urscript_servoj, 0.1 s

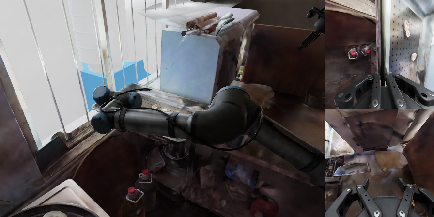R joints -73 -55 -112 -78 83 16, 379 -376 366, 45 -1 -89, -2 -100 0, 88. L joints -71 -154 -35 -89 59 12, 882 338 18, 9 -53 -84, 14 -83 54, 12. Camera 165 899 684, 57 -63 -53, -74 -67 0
servoj([-1.2807, -0.9662, -1.9594, -1.3565, 1.4553, 0.2785]) # right
rq_move(0) # right
servoj([-1.2322, -2.6917, -0.6055, -1.5536, 1.0310, 0.2159]) # left
rq_move(219) # left

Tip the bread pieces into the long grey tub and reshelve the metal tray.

servoj([-1.2210, -2.6626, -0.6226, -1.5738, 1.0326, 0.2293]) # left
rq_move(255) # left
